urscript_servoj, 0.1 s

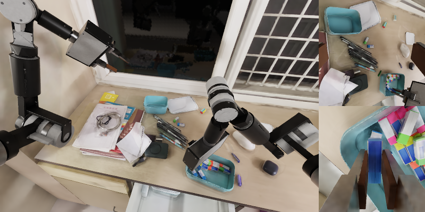R joints 162 -91 -138 -101 72 130 50, 394 -139 84, 5 4 -100, 60 -80 0, 10. L joints -150 -99 109 -99 -48 112 -52, 667 152 340, 26 -66 -70, -22 -75 63, 74. Torso joints 474. Base. Camera 134 2 629, 72 0 -69, 0 -100 0
servoj([2.8272, -1.5844, -2.4162, -1.7668, 1.2528, 2.2758, 0.8698]) # right
rq_move(219) # right
servoj([-2.6252, -1.7333, 1.9101, -1.7225, -0.8402, 1.9463, -0.9082]) # left
rq_move(0) # left
set_torso([0.474])
set_base([0.000, 0.000, 0.0000])

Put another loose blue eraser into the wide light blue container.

servoj([2.8212, -1.5805, -2.4221, -1.7683, 1.2469, 2.2668, 0.8683]) # right
rq_move(255) # right
set_base([0.000, 0.000, 0.0002])
